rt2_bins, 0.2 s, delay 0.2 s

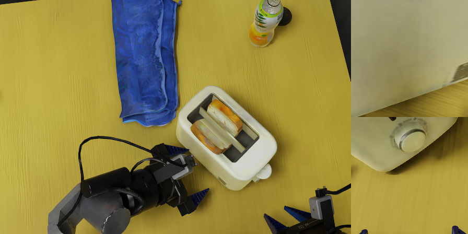R 189 -206 68, 63 43 -64, 18 -89 -42, 61. L 314 -38 52, 25 -78 -57, -95 -31 0, 103. Camera 161 33 1082, 27 -4 -96, -14 -99 0

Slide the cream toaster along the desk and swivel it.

0 128 128 128 128 128 128 106 138 116 128 128 128 116 0
